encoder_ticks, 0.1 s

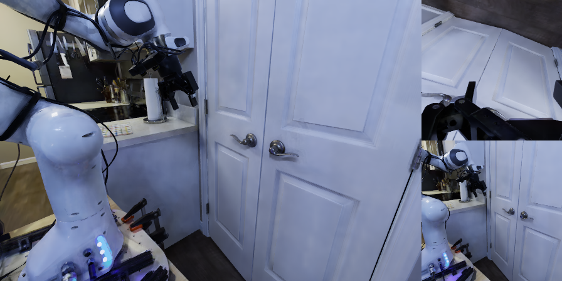R joints 1 -53 5 -157 -9 118 3, -7 -340 218, -20 -25 -95, 97 8 -23, 88. Camera -500 63 330, 64 -69 -34, -73 -68 -1
2062,1440,2100,259,1943,3391,2078,88

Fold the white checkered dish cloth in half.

2202,1541,2108,375,1993,3397,2054,88
